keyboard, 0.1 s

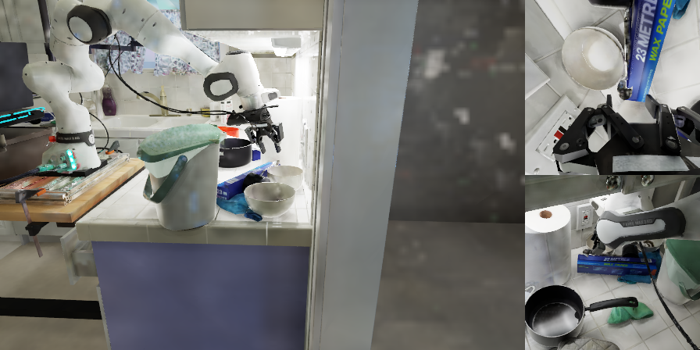R 30 282 1109, 32 93 15, -83 20 53, 56. Camera 396, 0 32 95, 100 0 0

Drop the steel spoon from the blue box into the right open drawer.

-
